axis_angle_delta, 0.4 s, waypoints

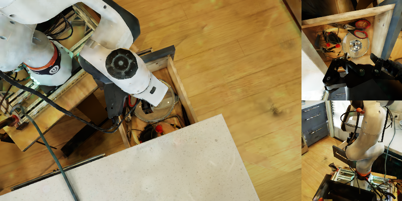R 337 181 -25, 5 16 -99, -85 53 4, 84. Camera 528 22 867, -18 16 -97, 68 74 0

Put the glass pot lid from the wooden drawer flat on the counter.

position: 0.5 0.3 0.1; rotation: 0.79 -0.44 0.42 1.2
